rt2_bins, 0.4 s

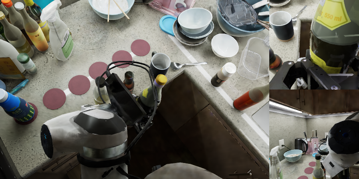R 362 106 199, 40 -70 -60, -84 -54 6, 68. Camera 156 201 853, 37 -8 -92, -4 -100 7

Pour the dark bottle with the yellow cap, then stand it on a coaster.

0 159 129 147 159 170 89 175
